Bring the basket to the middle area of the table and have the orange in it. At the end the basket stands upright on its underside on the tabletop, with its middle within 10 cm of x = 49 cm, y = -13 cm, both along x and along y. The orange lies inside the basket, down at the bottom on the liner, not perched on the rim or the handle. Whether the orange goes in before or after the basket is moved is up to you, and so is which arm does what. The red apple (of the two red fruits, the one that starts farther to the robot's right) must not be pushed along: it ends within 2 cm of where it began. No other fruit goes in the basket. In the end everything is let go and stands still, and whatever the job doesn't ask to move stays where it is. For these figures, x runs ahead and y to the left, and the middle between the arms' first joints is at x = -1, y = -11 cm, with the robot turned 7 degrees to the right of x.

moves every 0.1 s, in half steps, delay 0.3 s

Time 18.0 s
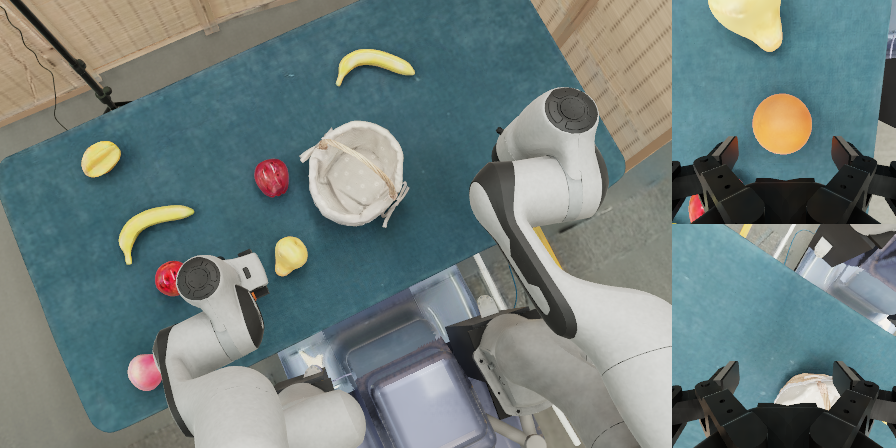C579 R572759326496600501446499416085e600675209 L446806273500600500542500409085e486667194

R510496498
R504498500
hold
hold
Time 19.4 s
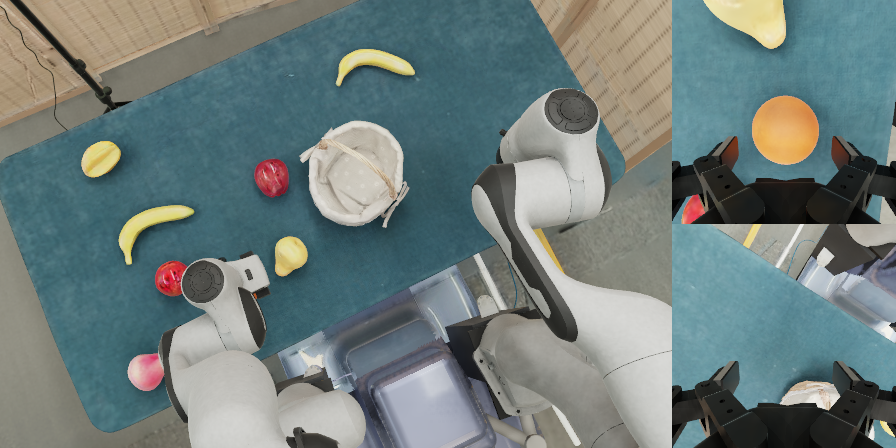C579 R575759325500600501446500416085e600675209 L446813273499600501542501409085e482666203

L504540504
L504534506
L505532509
L505532509
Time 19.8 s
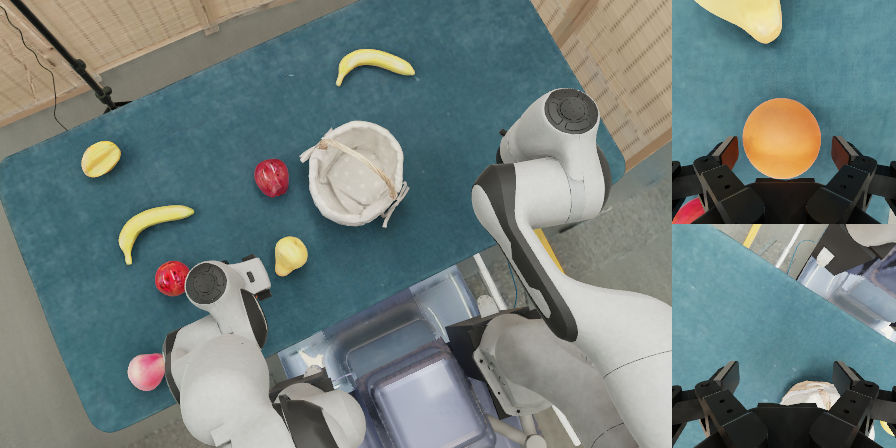C579 R575759325500600501446500416085e600675209 L446819272500600501542501409085e478666212

L505532509
L507528508
L507522508
L507516508
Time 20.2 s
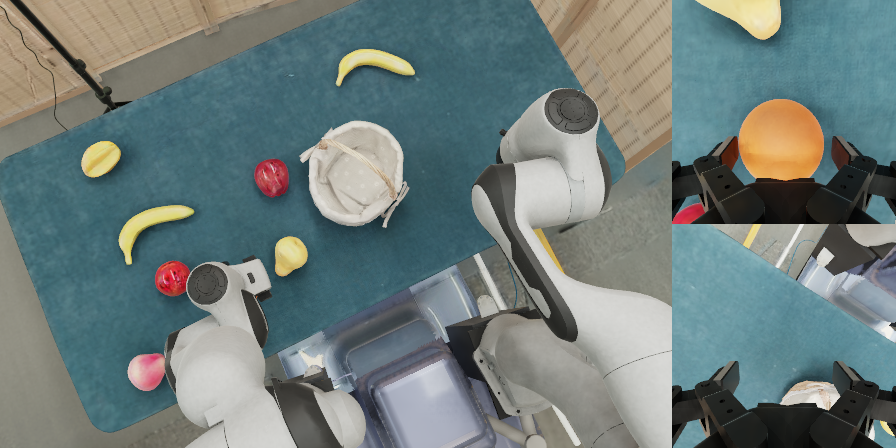C579 R575759325500600501446500416085e600675209 L445822272499600500542501409085e475667216

L506512510
L508510511
L507510508
L504510504
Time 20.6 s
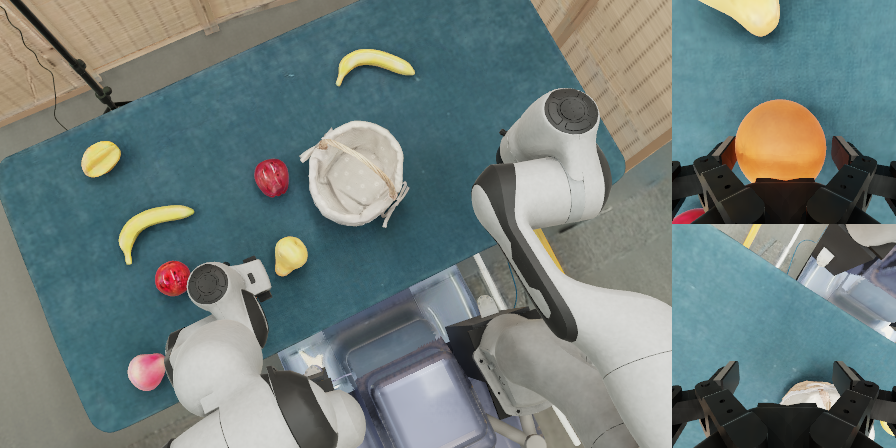C579 R575759325500600501446500416085e600675209 L445824272500600500542500409085e474667219

L502506501
hold
hold
hold
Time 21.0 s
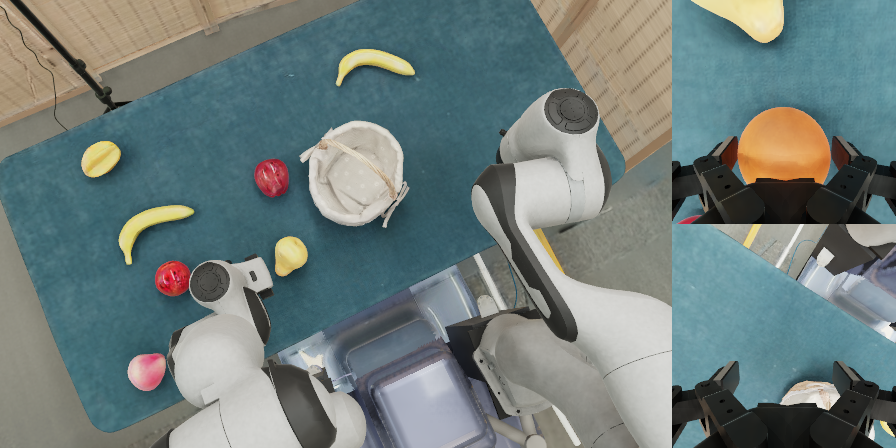C579 R575759325500600501446500416085e600675209 L446825273500600500542500409085e473668221

hold
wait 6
L500496500500500500460
L500496500500500500460
L500496500500500500460
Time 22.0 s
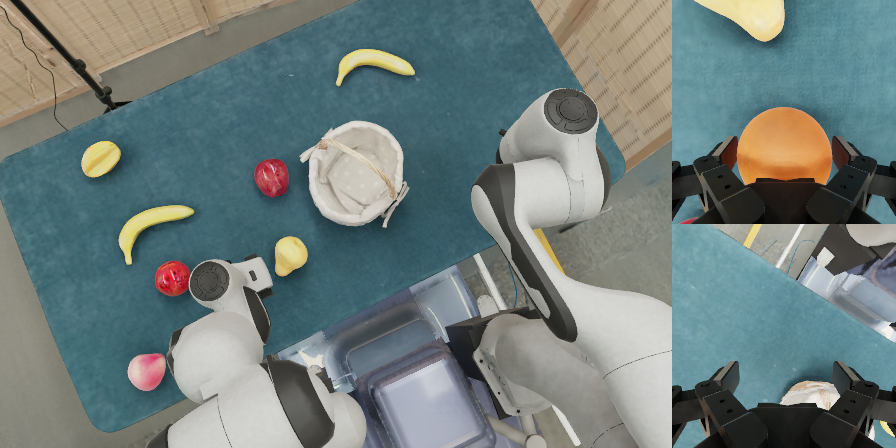C579 R575759325500600501446501416085e600675209 L446826273500600500542500409085e473668223

L501498498500500500460
L501498498500500500460
L501498498500500500460
L501500498500500500460
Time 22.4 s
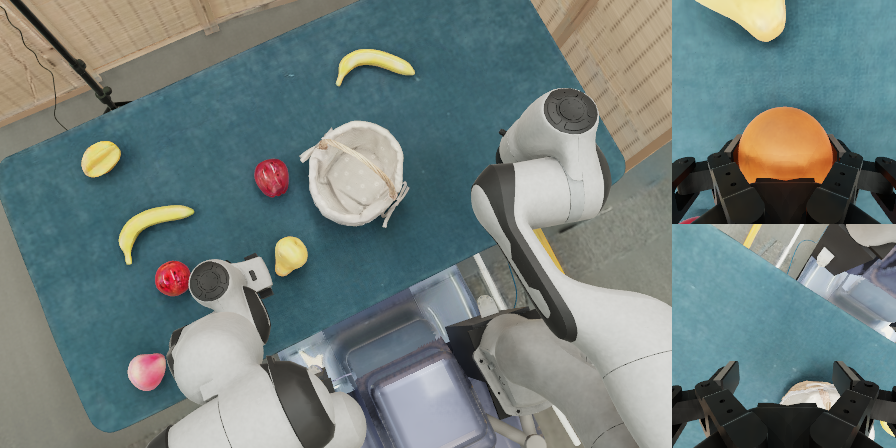C579 R575759325500600501446500416085e600675209 L446826274500600500542500409070e473668222

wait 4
L502484496
L502468496
L502434496
L501404498
L498390499
